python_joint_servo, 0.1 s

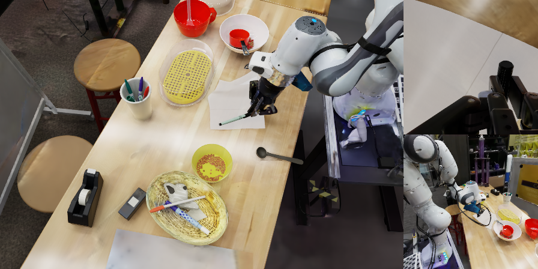R joints 23 -16 -6 -169 8 170 -18, 381 120 24, 25 13 -96, -46 89 0, 14. Camera 521 647 872, 2 -45 -89, -100 -7 1
arm.servo_j([0.408, -0.275, -0.106, -2.946, 0.132, 2.972, -0.321])
arm.gripper.move(0.014)

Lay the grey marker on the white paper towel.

arm.servo_j([0.400, -0.285, -0.100, -2.946, 0.122, 2.961, -0.306])
arm.gripper.move(0.000)
